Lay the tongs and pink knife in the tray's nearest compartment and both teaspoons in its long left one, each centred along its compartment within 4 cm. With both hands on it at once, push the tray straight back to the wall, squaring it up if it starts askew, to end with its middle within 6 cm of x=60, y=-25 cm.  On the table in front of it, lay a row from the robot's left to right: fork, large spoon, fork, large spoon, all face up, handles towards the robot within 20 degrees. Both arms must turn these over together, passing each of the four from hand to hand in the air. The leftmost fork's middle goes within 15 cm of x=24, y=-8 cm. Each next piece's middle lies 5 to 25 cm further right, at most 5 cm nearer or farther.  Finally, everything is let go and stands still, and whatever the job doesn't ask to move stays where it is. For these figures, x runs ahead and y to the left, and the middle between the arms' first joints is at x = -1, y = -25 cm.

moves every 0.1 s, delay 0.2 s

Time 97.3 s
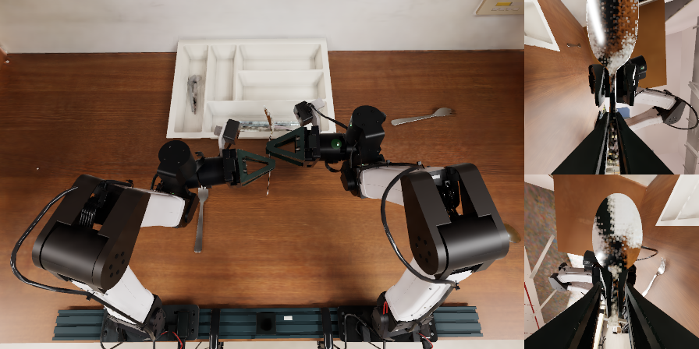C566 R503656334400501499501597522032 L506658324599499512501403476011

R573509531489533490509 L476512481490486515490
R575516535487537487506 L477510482494484519490
R575519539488537484500 L476514485497484525490
R576517544489537481500 L477518487498485530490
R578516546488536478500 L478518490501489534490
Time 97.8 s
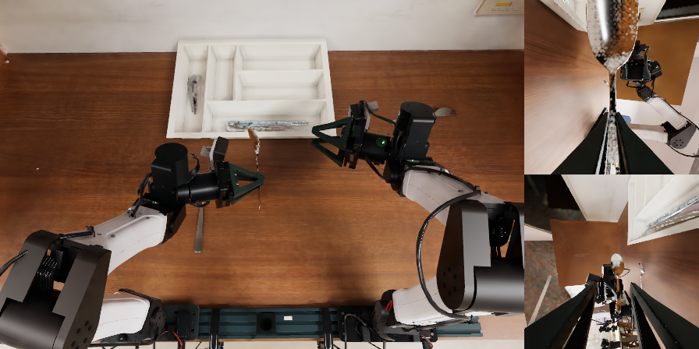C566 R535660345411521540517598485045 L497670315591535524533406511011

R581518546486536476500 L481513495504493535490
R583522545484534474500 L481511499506497537490
R584528545481533473500 L481513499505499538490
R586538543476531473500 L480514499505502539490
R587543540474530473500 L480516500504503539490
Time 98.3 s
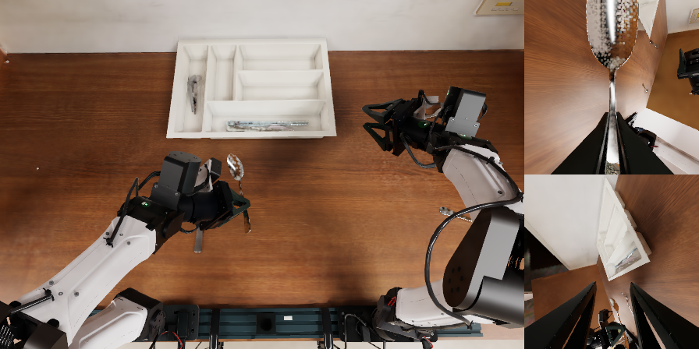C566 R562663359442552563529585456045 L490679308564573522571432519011

R589544539473528472500 L479520499503505540490
R590544536472527472500 L479521498502507540490
R589545534471525473500 L480518500503507536490
R588546531470524473500 L482515501503507532490
R573540523476520478500 L485509503504505524490
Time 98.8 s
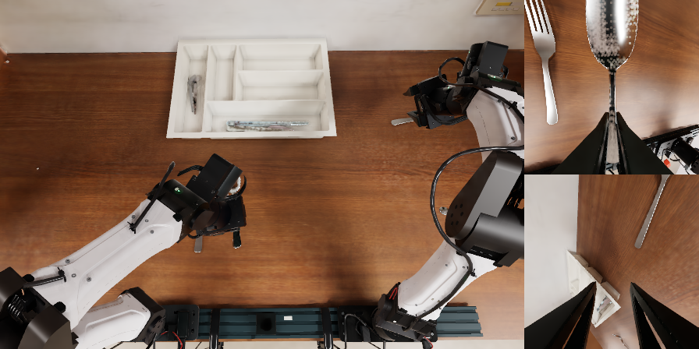C566 R592674373482586548531551420045 L484687302520597515597478508011

R559535516482516482500 L489505504504503517490
R539525506489511489500 L493501505503500509490
R525519502494508493500 L496500504502499504490
R515518497495506497500 L497499503
R511519496495505499500 L499499502
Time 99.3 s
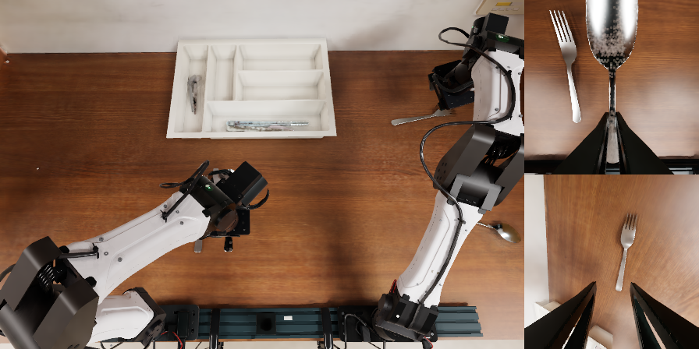C566 R610680381506595530527527408045 L480690303499598517600500501011

R509522496495504500500
R508524495495504501500
R507521495496504501500
R504513496497503500500
R501507498
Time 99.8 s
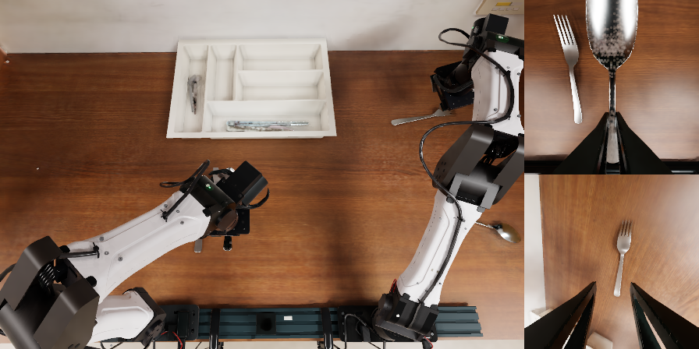C566 R613683380508596526524524406045 L480690303499598518600501500011

R499506499
R499506499
R498503499
R498501499
hold
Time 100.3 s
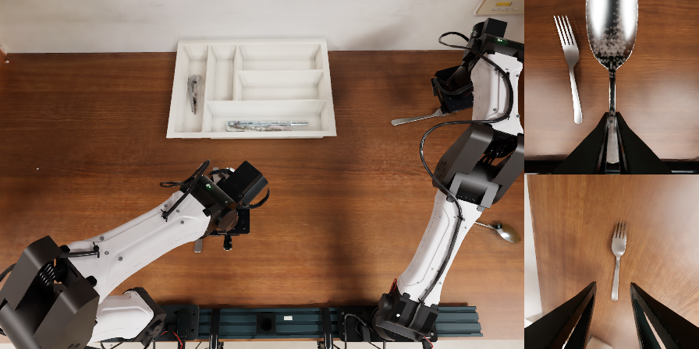C566 R613685379509597524522522405045 L480690303499598518600501501011

R499498501
R499498501
R499498501
R500498501
R500498500
R500498500
hold
R500498500
R500510502499501501500 L499512499
R499522504498502502500 L498524497
R499538504495503503500 L495535494
R498551503492503504500 L490541488497500503490
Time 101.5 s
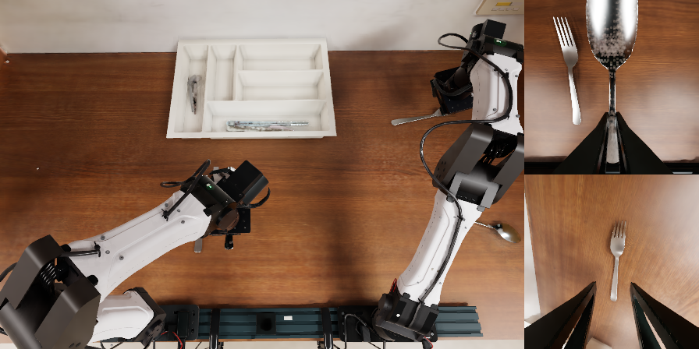C566 R613686380509597524522522405045 L482691305501598521600498501011

R499546503493503504500 L491535489497500503490
R499534503495502503500 L492529490497500503490
R499520504 L492520492498500502490
R499517504499501501500 L492514492
R499518502 L493508493498500502529
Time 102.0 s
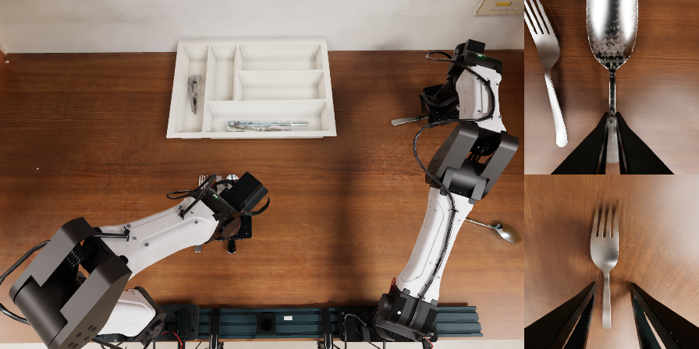C566 R613702380505599515519514403045 L481703303500598519600500502011

R499518502 L494506493499501502529
R498519500498500502484 L494504493499501502520
R498519500498500502484 L494502494
R497519499497500502480 L495499494
R497517499497500502488 L496495495
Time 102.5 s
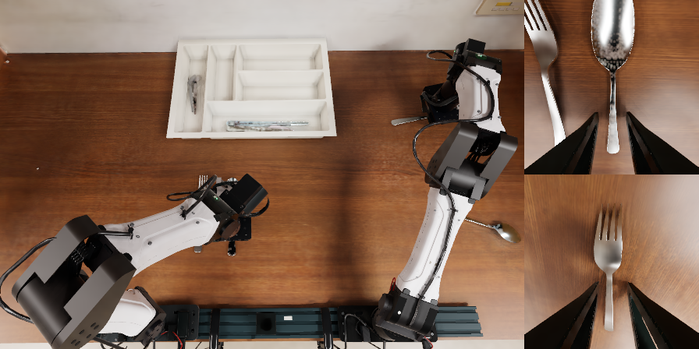C566 R614703380506598516518515403027 L480703303499598519600501502039

R497516499498500502477 L499483499500500499500
R496515498497500502482 L502471503
R496513497497500502492 L508459510504497488500
R496512497497500502492 L511455513504494479500
R496501497499500502492 L511460512503491471500
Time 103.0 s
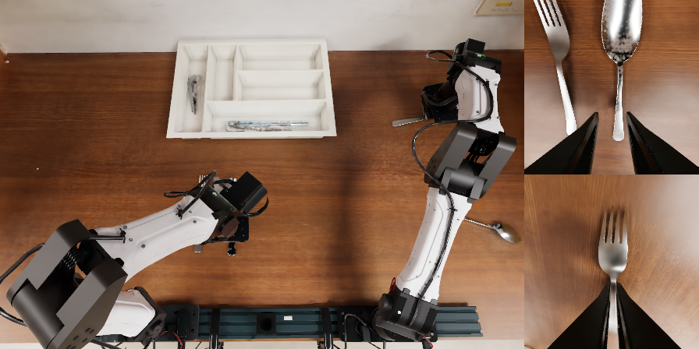C566 R614703381506598517518515403009 L479697303498598517600502502039

R496490497502500501492 L512468509502491466500
R486466493509498502492 L514474507502492463500
R477442488516496504492 L512480500500494462500
R455431478523490511492 L513483496498497462500
R439421479532485516492 L515481496499499461500
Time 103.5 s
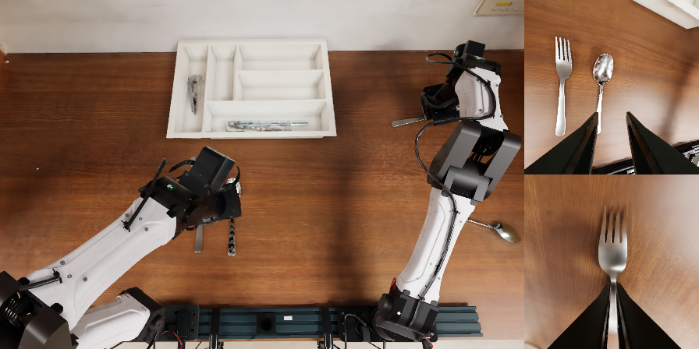C566 R612702378505598520519519404009 L482682312534589530591461516039

R425423474534480520492 L516480497501502460500
R416433470533475523492 L516479496502505459500
R410445467531471525492 L516478495503509460500
R409449464530468525492 L517477493503512461500
R408448462529466525492 L517478492504516463500
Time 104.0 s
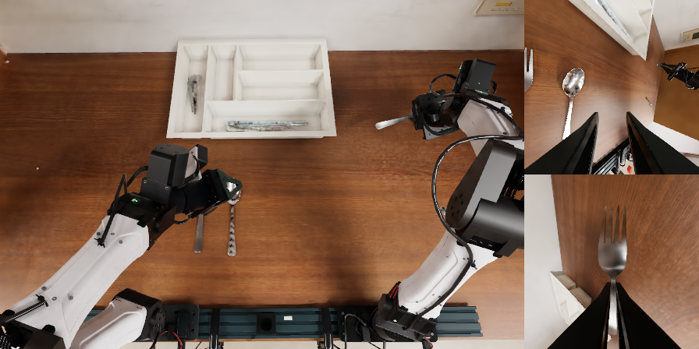C566 R585682367476577559527563428009 L486671320573555541556418510039

R408446461530464525492 L516483491504519465500
R409447459529461524492 L514487490504522470500
R409451455527459524492 L513489488503525475500
R410454452527457522492 L511492487503526481500
R411455448526456522492 L509495488503525485500
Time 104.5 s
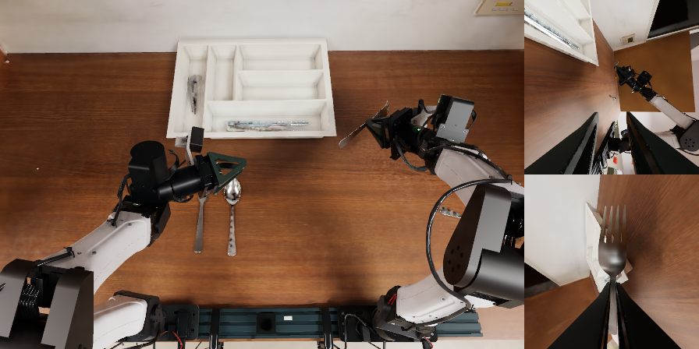C566 R555672357437546563528589464009 L491660327593514534521404483039

R414458445523455520492 L506495489501520490500
R417463442520455519492 L503497491498516494500
R421472443517455516492 L500498490497511497500
R425484443511456513492 L499500492497507499500
R442490455504467508492 L498501492498505500500
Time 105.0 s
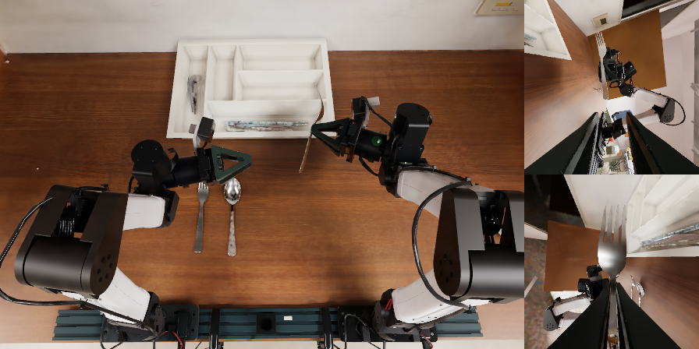C566 R519659344404509528514597517009 L494657326599498515502404474039

R458492469499478504492 L498501494499504500500
R479488485500489502492 L498501494500503500500
R490484495503494502492 L498501495
R496484499504497502492 L498501496
R497484499504497501492 L499501497
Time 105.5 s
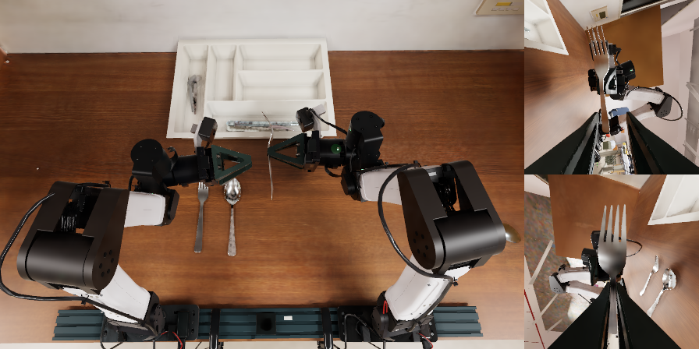C566 R502660333400502501502598520009 L494657325599498512501403476039

R497485498504497501492 L499501498
R497485498505497501492 L500501498
R498485498507497502492 L500502499
R499487498506498501492
R500490498504499501492 L500502499
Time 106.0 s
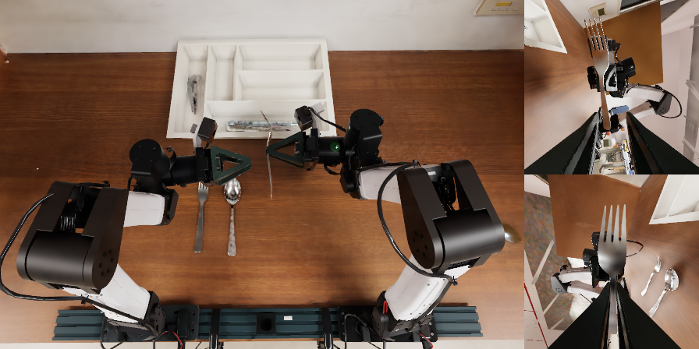C566 R502659333400501499501598521009 L494657325599498510501403475039

R500492498503500501492
R500496499
hold
hold
hold
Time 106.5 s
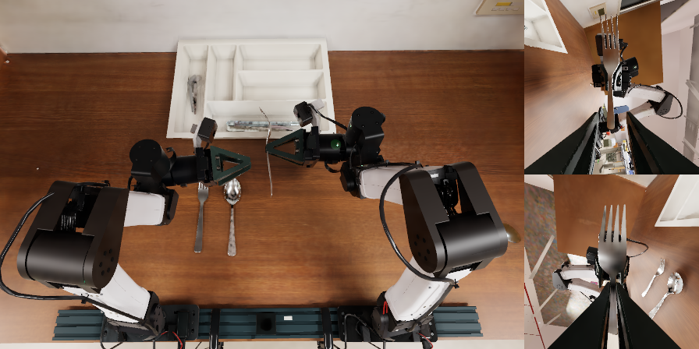C566 R502656333400501498500597525009 L494657324599498510501403475039

hold
hold
hold
hold
L508499501
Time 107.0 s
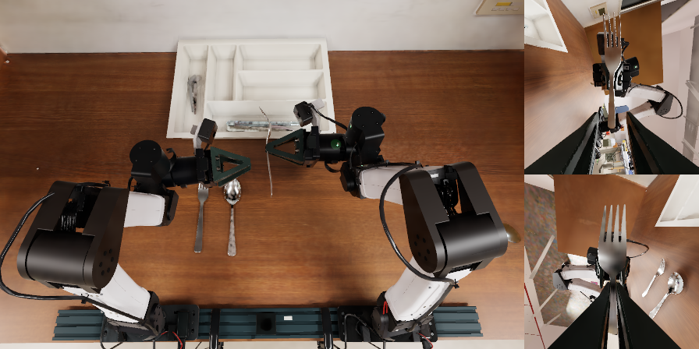C566 R502656333400500498500597524009 L494658324599498510501403476039

L515499501
L526499502
L534499502
L530499505502499500495
L522497509502498500495
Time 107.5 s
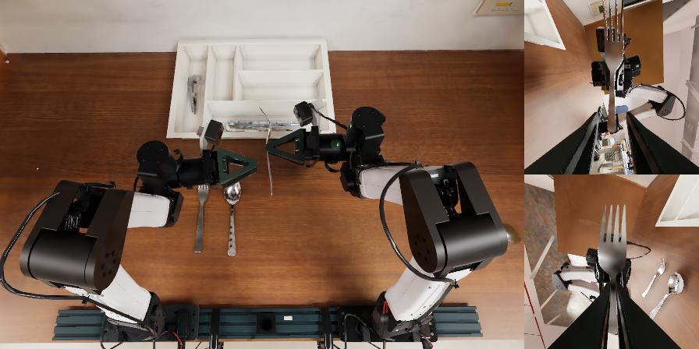C566 R502656333400500498500597524009 L501659322600499508501403478038

L513496510502497500487
L508495508503498500489
L506495507503499500494
L506495506503500500500
L506495505503500500500
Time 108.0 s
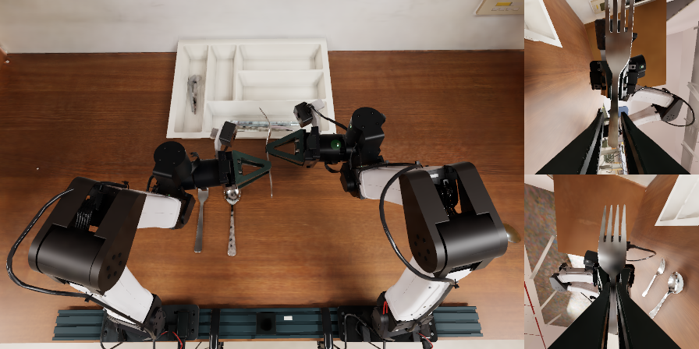C566 R502656333400500498500597524009 L504659323599499510502402478025

L506495504
L504496503502500500476
L502498502501500500476
L501498501501500499488
L501498501501500499489
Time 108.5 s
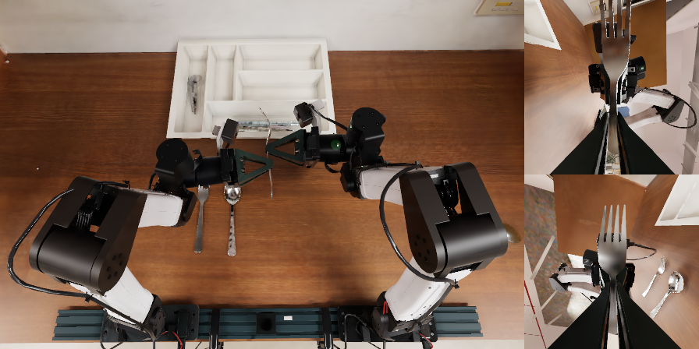C566 R502656333400500498500597524009 L505658324599499510502403477012

L501498501501500500489
R500500500500500500524 L501498501
R501500500500500500524 L501498501
R511500500499500499518 L496498499
R521501500499501499500 L491500498
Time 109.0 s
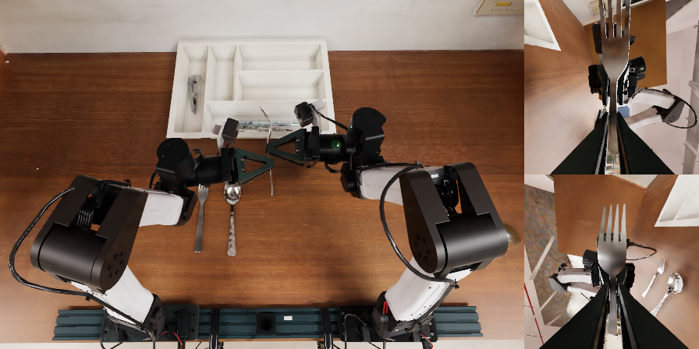C566 R502656333400501499500597523031 L506658325599499510502403476012

R545502496495514497507 L489505494494496503490
R565505492490528495507 L487510490489493507490
R576505490487538492509 L488513485486489512490
R579506494486543489506 L490513484488486516490
R581509497486545487500 L493516484491486521490
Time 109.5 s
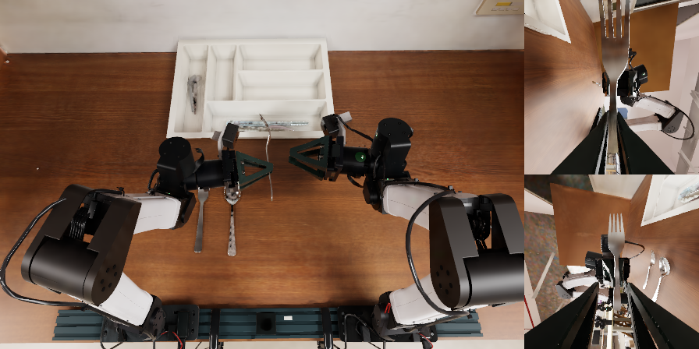C566 R520658328403507521508600503041 L504662322599510514511401494012

R583512498487545484500 L495519484492488525490
R584515497485543482500 L495520488495490529490
R585518496483541481500 L496514495499492531490
R587515497482538480500 L496511499503495533490
R589509499482536478500 L495512499504496534490
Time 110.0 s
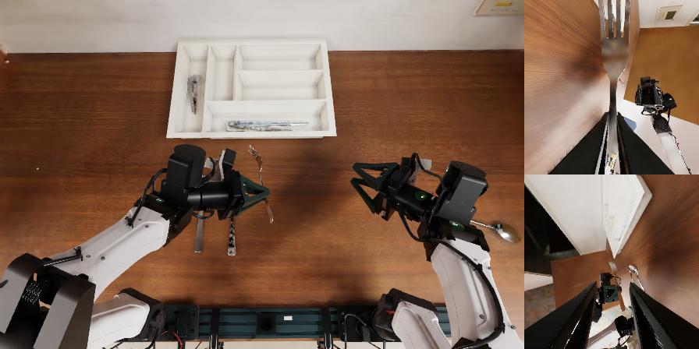C566 R552665319434537565510591459044 L503673312584551518547414521012

R590511496479534478500 L494514499505499535490
R591515492474533479500 L494517499505500536490
R592520489470532482500 L493521500505502537490
R593522486467531484500 L491523499504504537490
R593524483465529486500 L490522499505506536490
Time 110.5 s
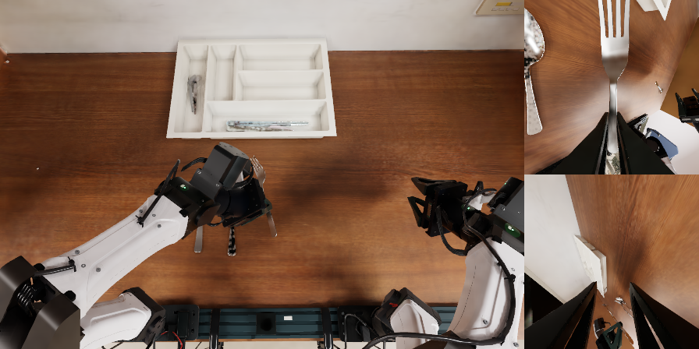C566 R588672314481573565497566425044 L503681306547587514585451518012

R593526480463529488500 L491521499506507536490
R591526478463528490500 L491518499507508532490
R588526476463527491500 L491516501507507529490
R572520479470522492500 L490510503506504521490
R556514482477518493500 L492507504505503515490
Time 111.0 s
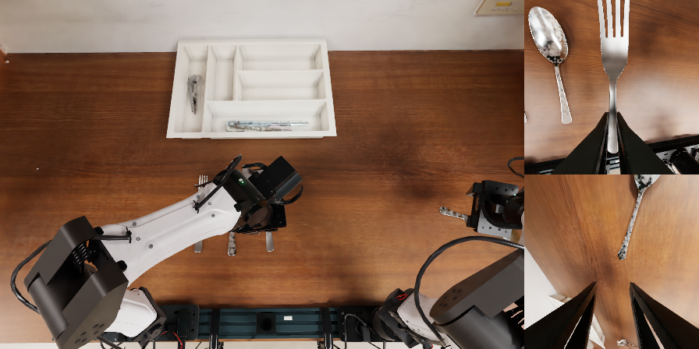C566 R620682307503596527474527407044 L502689302508599514600491503012

R535506486486512495500 L492503504503501509490
R522502491492508497500 L494502503502500506490
R514501494495505498500 L494502502501499504490
R511501496496504499500 L495502501
R510502497497504500500 L495502500
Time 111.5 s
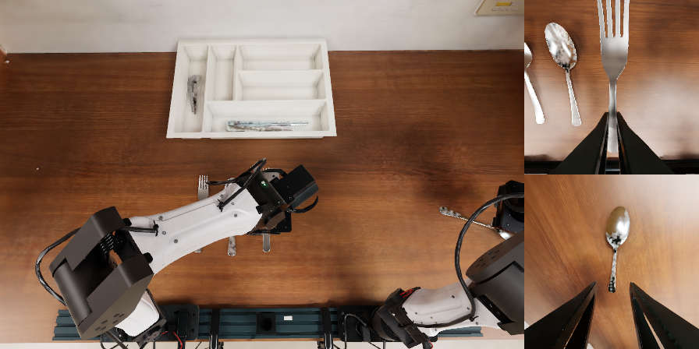C566 R629684304510599512466515407044 L501689304500598518600500501012

R509502497497503500500 L495502500
R507502497498503500500 L496502500
R504501498 L498501500
R502500500
hold
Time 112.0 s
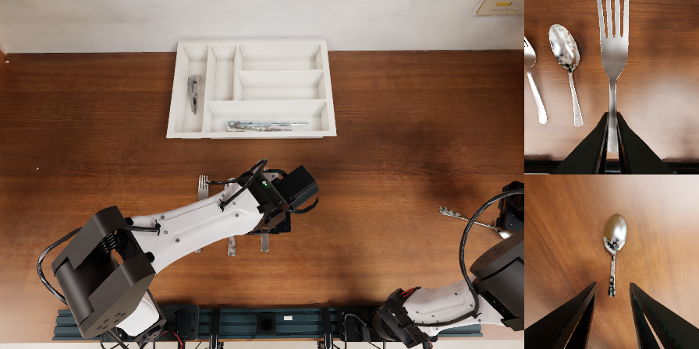C566 R631685303510599510463513408044 L500690304498598519600502501012

hold
hold
hold
R499510500499500502500 L498512501
R499520501497501504500 L497524501
R496537501495502507500 L494534499
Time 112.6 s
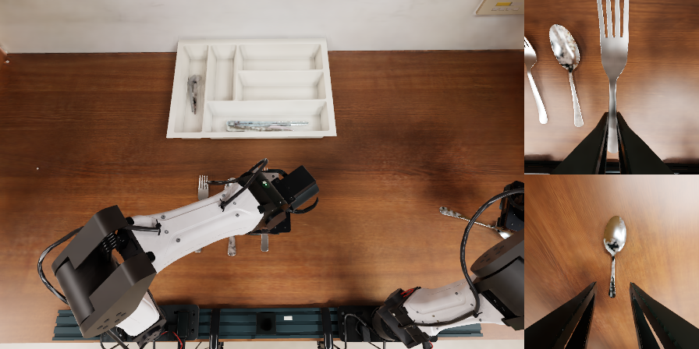C566 R631685303510599509463512408044 L501690304499598519600501501012

R496547502494503508500 L488541494497500503490
R496542502495503507500 L488535494497500503490
R494534500495502506500 L489529494498500503490
R495524500497501504500 L490519495
R497520501 L490513496
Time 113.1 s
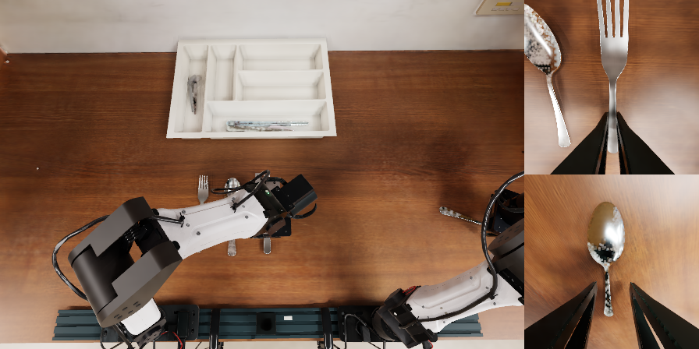C566 R630701302499600501458500409044 L501702304500598520600500501012

R497513502499499501494 L491509496498500502529
R497511501500499501494 L492507497498500501529
R496511500499499501479 L491505497498500501519
R495511499499499501482 L491503496
R493511497498499502471 L494498497
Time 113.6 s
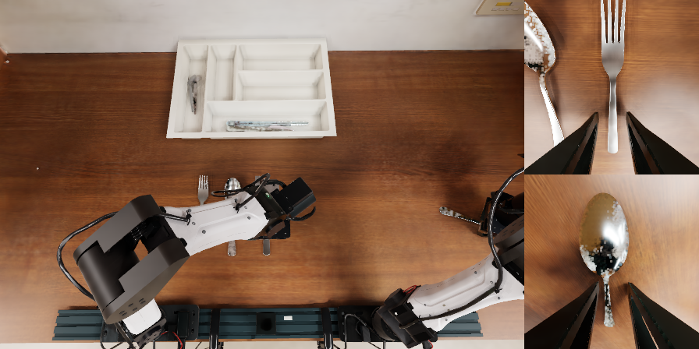C566 R631703304499600501458501409029 L501703304499598519600500502039

R492510495497499503479 L495493497
R491509495497499503494 L497482500
R492508495497499502494 L501470503500500498500
R492498495499499501494 L503456510502497486500
R492488496500499499494 L502448515503494476500
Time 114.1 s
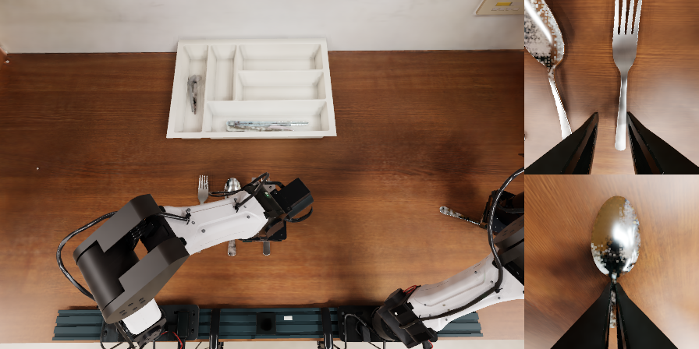C566 R632703304500600502458502409007 L498702302494599516600506502039

R484464498507496496494 L494452513501491469500
R476441502515494493494 L489466505497491466500
R456434512527487493494 L488477499495494465500
R437444521534480497494 L491478497495496463500
R419461523536473503494 L497475496498499461500
